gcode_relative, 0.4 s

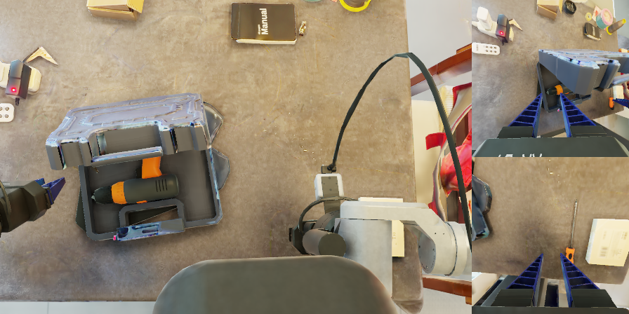R 169 -152 62, 14 8 -99, -2 -100 -8, 36. L 275 293 182, 47 -33 -82, -5 -94 34, 40. Camera 162 -5 1007, 17 -1 -99, -5 -100 0

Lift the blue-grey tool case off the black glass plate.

T1 G91 G1 X43.6 Y38.4 Z2.5 A4.3 B-2.1 C1.8 S36.8
T2 G91 G1 X-9.0 Y7.2 Z-28.2 A0.1 B3.5 C4.0 S39.6
